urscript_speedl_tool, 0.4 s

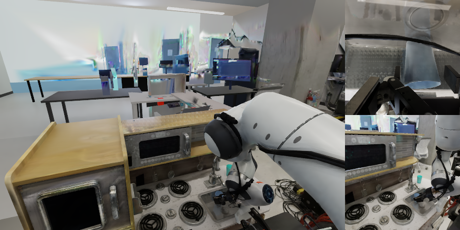R 262 736 724, -33 71 63, -89 0 -46, 64. Camera 720, 0 33 94, 100 0 0

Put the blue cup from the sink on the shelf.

speedl(in_tool([-0.001, 0.000, -0.002, 0.01, 0.00, 0.00]), a=5)
rq_move(235)
